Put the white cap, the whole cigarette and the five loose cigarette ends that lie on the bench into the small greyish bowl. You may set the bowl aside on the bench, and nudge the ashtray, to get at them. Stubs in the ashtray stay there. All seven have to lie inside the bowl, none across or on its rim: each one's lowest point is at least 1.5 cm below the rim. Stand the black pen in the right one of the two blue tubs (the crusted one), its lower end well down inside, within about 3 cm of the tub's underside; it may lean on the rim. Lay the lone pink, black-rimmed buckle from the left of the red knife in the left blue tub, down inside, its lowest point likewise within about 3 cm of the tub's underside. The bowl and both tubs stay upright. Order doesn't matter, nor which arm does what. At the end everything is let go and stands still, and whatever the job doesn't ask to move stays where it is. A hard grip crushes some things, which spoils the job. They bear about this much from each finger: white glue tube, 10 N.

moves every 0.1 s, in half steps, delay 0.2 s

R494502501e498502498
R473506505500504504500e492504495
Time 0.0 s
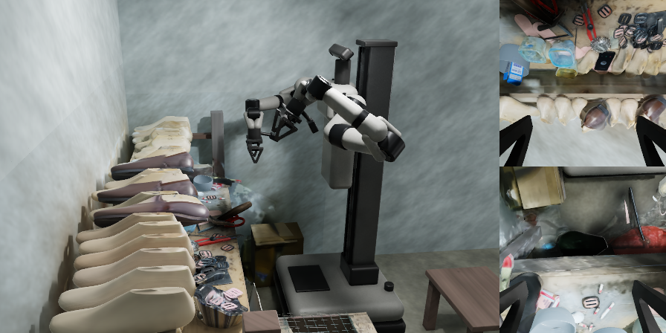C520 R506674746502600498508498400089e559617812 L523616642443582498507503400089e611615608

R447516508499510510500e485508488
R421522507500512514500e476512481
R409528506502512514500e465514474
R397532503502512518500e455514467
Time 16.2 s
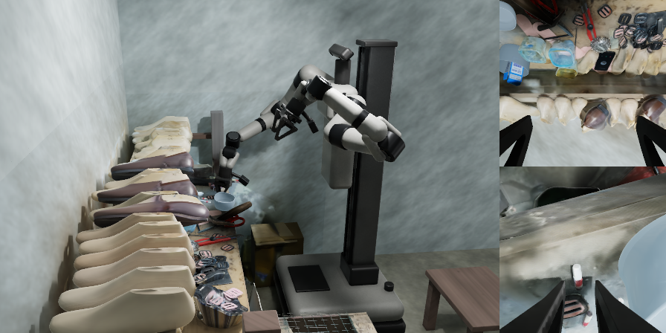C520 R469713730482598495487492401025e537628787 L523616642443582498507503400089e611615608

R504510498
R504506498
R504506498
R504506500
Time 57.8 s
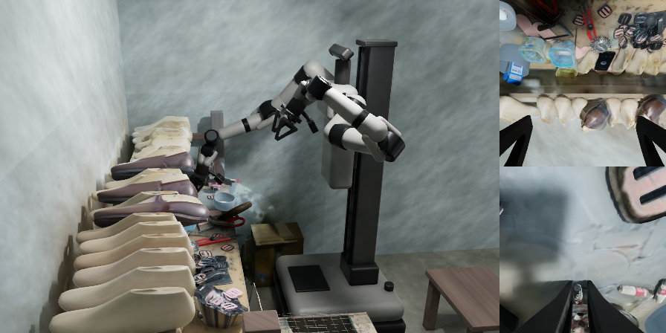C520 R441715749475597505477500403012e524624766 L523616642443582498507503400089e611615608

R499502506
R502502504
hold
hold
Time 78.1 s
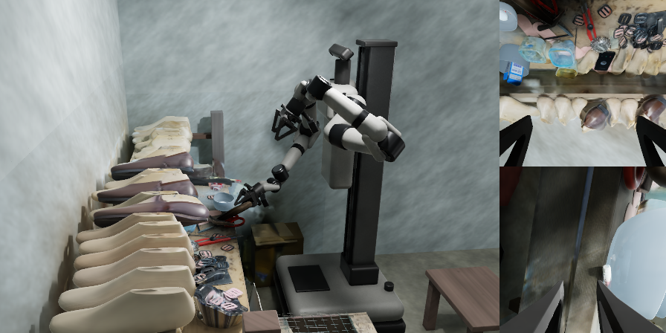C520 R486718716424546455460411477028e571651792 L523616642443582498507503400089e611615608

R497498492
hold
hold
hold
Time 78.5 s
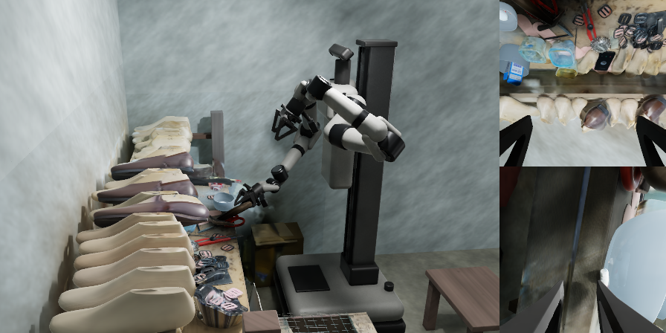C520 R485718714424546455459411478028e571652791 L523616642443582498507503400089e611615608

hold
R498500500
R496500500
R494500497
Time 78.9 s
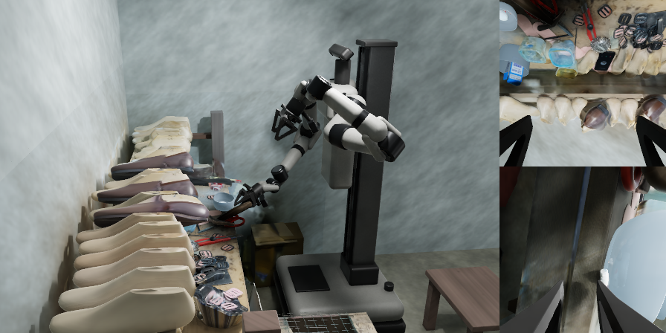C520 R485718714424546455460411478028e571652791 L523616642443582498507503400089e611615608

R492498495
R491496495
R491496495
R492498497
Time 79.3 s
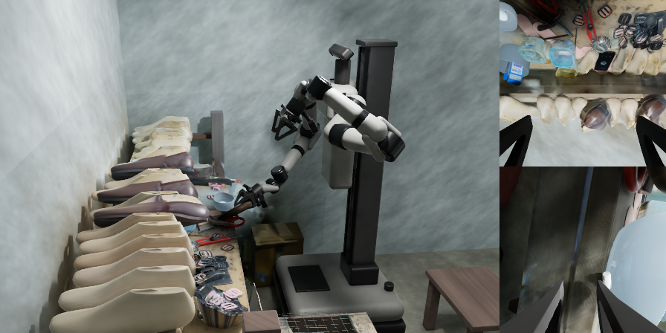C520 R485719714424547455459412477028e571652790 L523616642443582498507503400089e611615608

R492498497
R492498497
R492498497
R492498497
R492498497
R492498497
R492498497
R498496502
R503494506
R509494509
R511492507
R509496507
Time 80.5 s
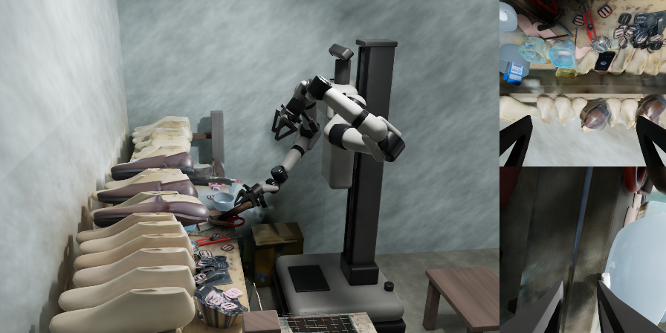C520 R485718714424546455460411477029e571652790 L523616642443582498507503400089e611615608

R508490499493502509487
R509480493488504521487
R511480491485506525494e541530476
R509482493485508525500e546534471
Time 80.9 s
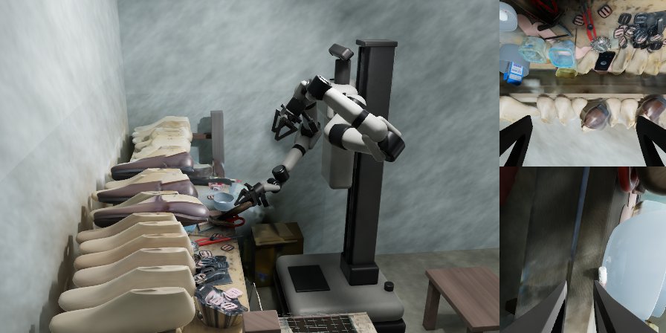C520 R487717715422542454463409479019e573652791 L523616642443582498507503400089e611615608

R505490491490504513500
R501498488
R491496493
R489494493e516514484
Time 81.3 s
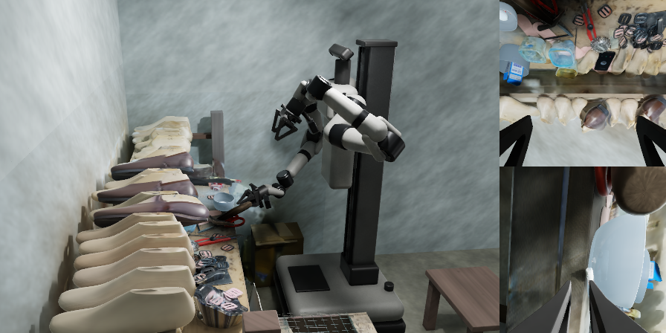C520 R488715713416529454474404487015e579657787 L523616642443582498507503400089e611615608

R492496495e522516484
hold
R505496492
R501494494
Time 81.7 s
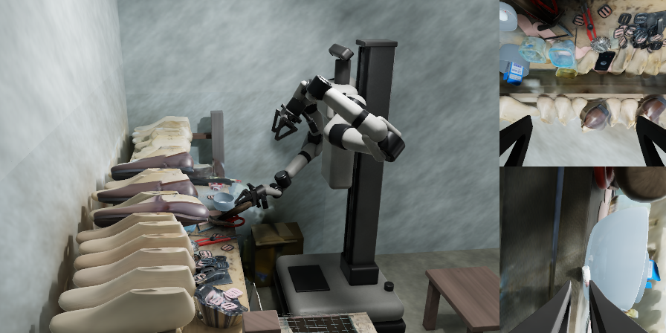C520 R486715714415529455475404486015e580659785 L523616642443582498507503400089e611615608

R500492496
R500496498
hold
hold
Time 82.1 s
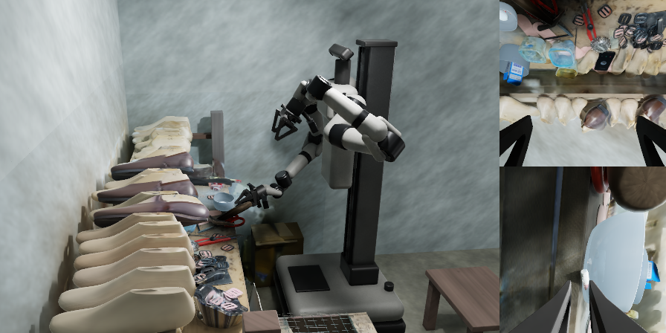C520 R486714713415528455475404487015e581659785 L523616642443582498507503400089e611615608

hold
R500500498500504500500
R501500494500510500500
R501500490500514500500
R504498484498512500500e528520469
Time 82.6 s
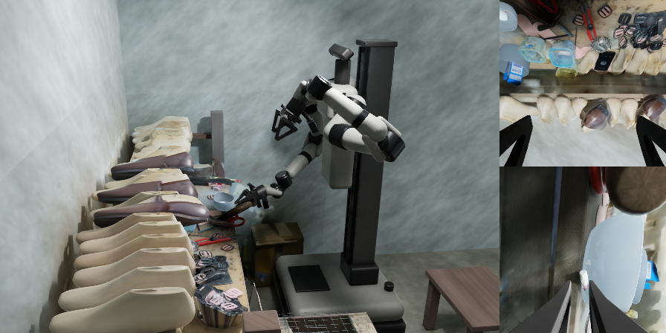C520 R486714713415528456475404487015e582659784 L523616642443582498507503400089e611615608

R503498488498510500500e527518471
R496500498498514500500
R490500503500518500500
R488500503500512500500
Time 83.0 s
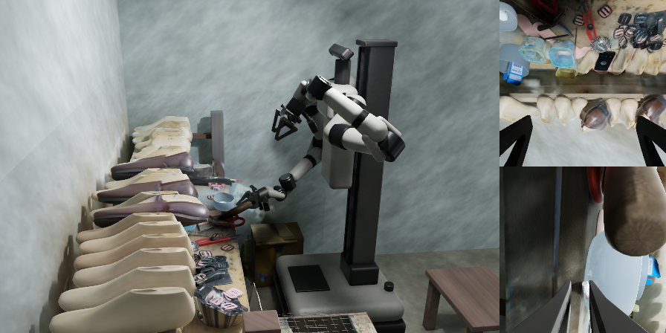C520 R488714710412528462474404490015e586662779 L523616642443582498507503400089e611615608

R492506499
R496510502e510508485
R494506501e512508483
R494502501
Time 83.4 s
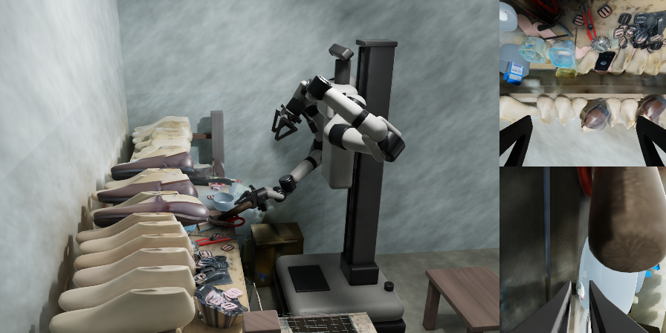C520 R485714710410528467474404491015e587664775 L523616642443582498507503400089e611615608

R494502497
R494502501
R496502504
R496502504
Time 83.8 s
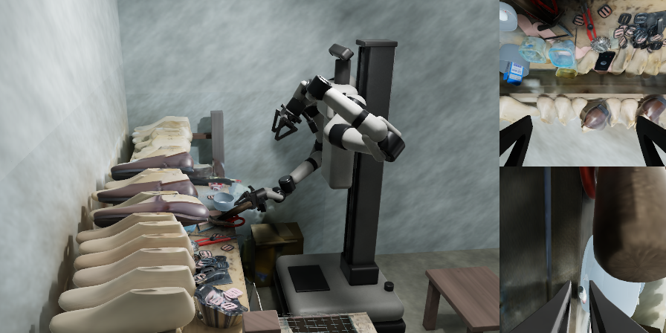C520 R485714709410528468473404492015e588665773 L523616642443582498507503400089e611615608

R496502504
R498502504
R498500504
hold
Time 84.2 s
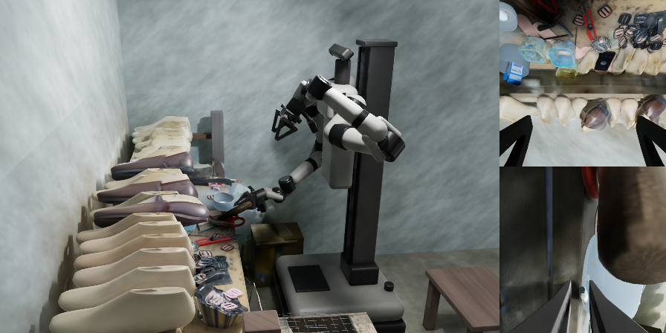C520 R485715709410528468473404492015e588665773 L523616642443582498507503400089e611615608

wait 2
R496500502
R494500503
R493500505
R496500504
R496502500
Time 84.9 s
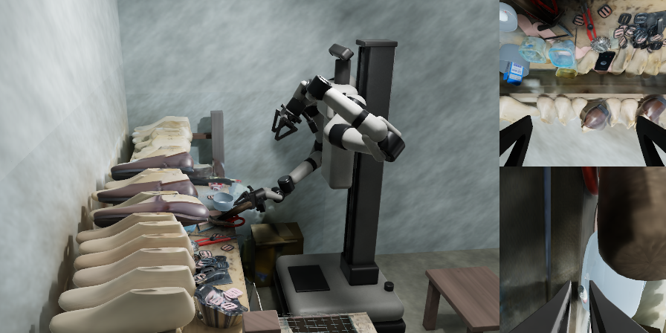C520 R484714710409528468474404491015e587665773 L523616642443582498507503400089e611615608

R496502500e510506487
Re511506487
hold
hold
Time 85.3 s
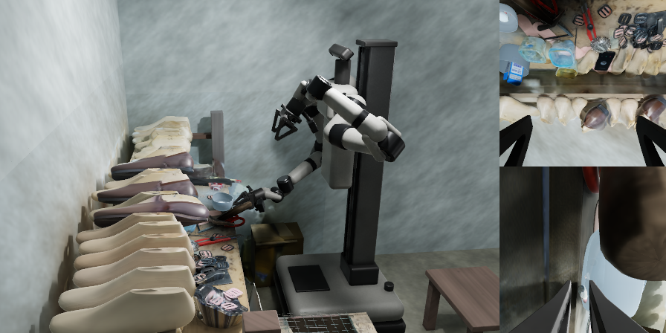C520 R483715710410528467474404491015e588665772 L523616642443582498507503400089e611615608

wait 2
R512500501
R521498506
R519500506
R512508515502490496531
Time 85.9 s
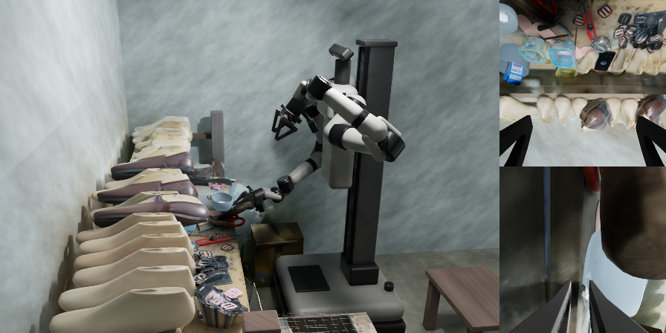C520 R483714710410528468473404492015e589665772 L523616642443582498507503400089e611615608

R508510519505484491531
R505512527507482489518e498484540
R500502518505486494500e499490526
R504506515503490494500
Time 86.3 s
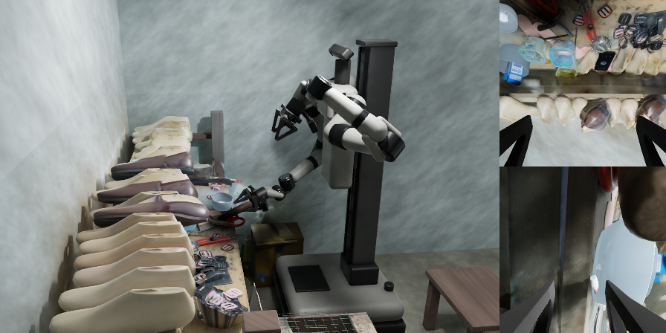C520 R486716712413533462470406488044e590664776 L523616642443582498507503400089e611615608

R511512511503490492500
R507510513503490494500
R500506516502492496500
R500504514502492496500
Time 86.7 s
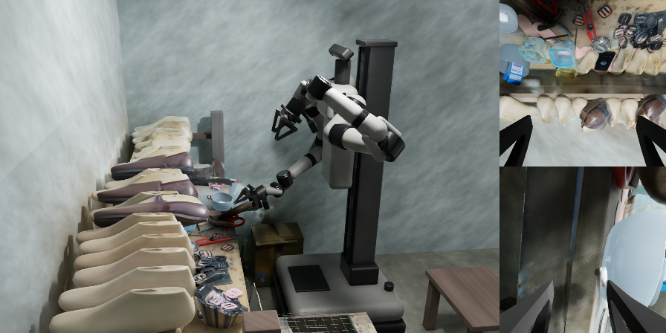C520 R487718715418537457467407483045e589662781 L523616642443582498507503400089e611615608

R505506513503494494500
R503504512502494496500
R499500508
R495498506503490494500
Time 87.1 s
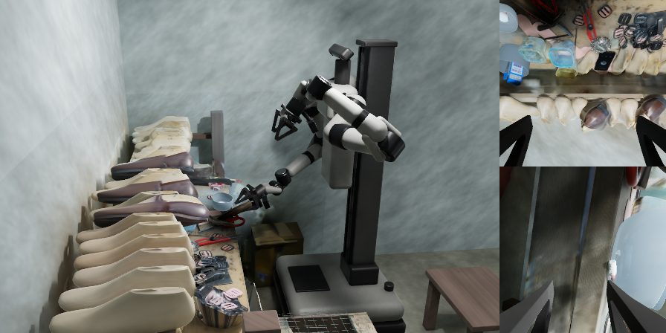C520 R488719717421540454465409480045e588660784 L523616642443582498507503400089e611615608

R496500500505484489500
R490496501505488494500
R488494499
R494502497
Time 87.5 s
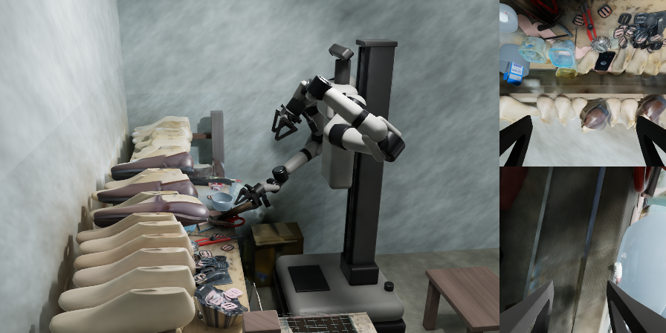C520 R487720717427545449462411475045e585658787 L523616642443582498507503400089e611615608

R496506498
R496504496
R495502493
R495504493
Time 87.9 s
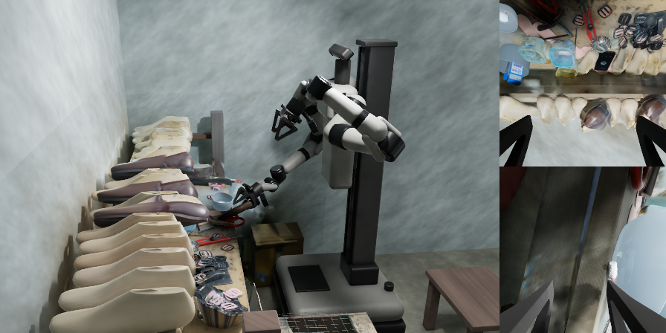C520 R485719717427545449463411474045e583658787 L523616642443582498507503400089e611615608

R496506496
R500504498
R502504498
R502504498
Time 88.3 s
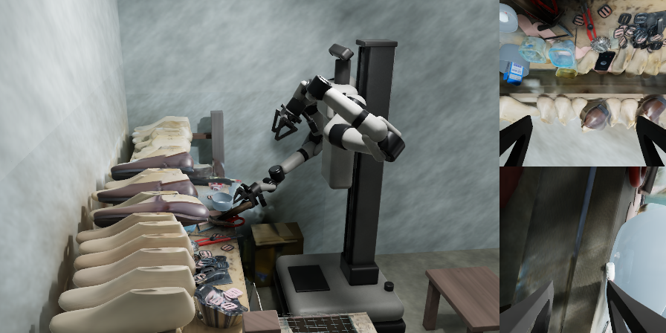C520 R484719717427545449463411474045e583659786 L523616642443582498507503400089e611615608

R502504498
R504502498
R504502498
R502502498
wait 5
R500502498
R500502498
R500502496
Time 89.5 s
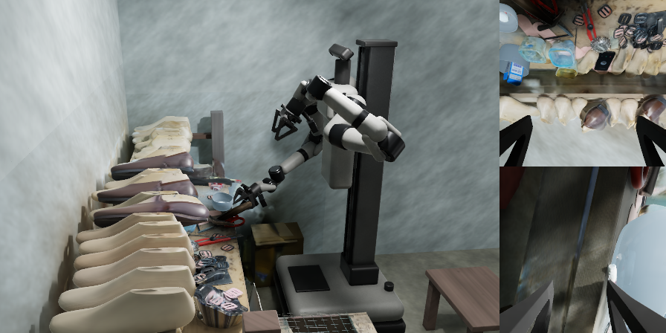C520 R484720716427545448463411474045e582659786 L523616642443582498507503400089e611615608

R499502494
R500502496
hold
hold
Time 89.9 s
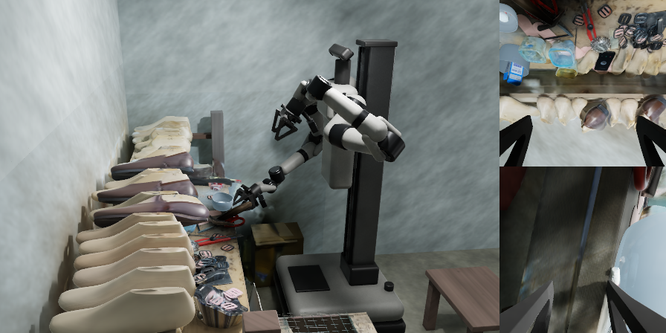C520 R484720716428546448462411474045e582659785 L523616642443582498507503400089e611615608

hold
R498500498
R496500498
R496498496
R496498498
R494498497
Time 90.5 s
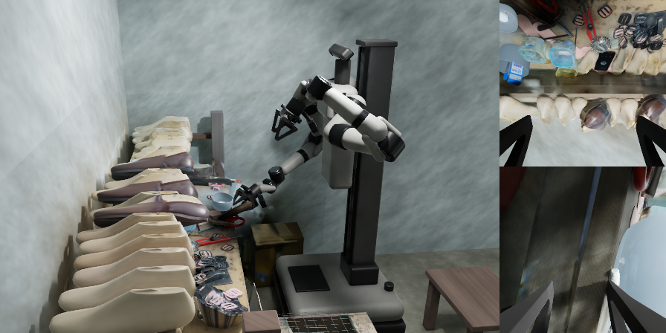C520 R484720716427546448462411474045e582659785 L523616642443582498507503400089e611615608

R494498497
R494498495
R494498495
R496500498
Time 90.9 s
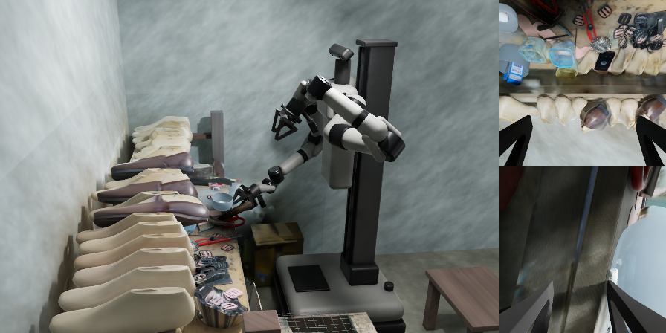C520 R483720715427545448463411475045e582659785 L523616642443582498507503400089e611615608

hold
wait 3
R508498505
R515498512
R517496514
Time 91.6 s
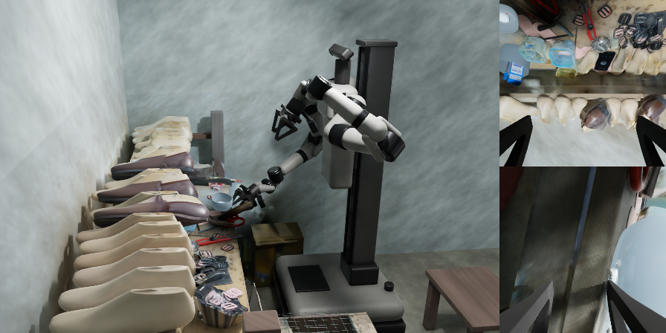C520 R482720715427545448463411474045e581660785 L523616642443582498507503400089e611615608

R517504510498504504537
R514506502495506508537
R512504499493508509523
R510506501495508508505
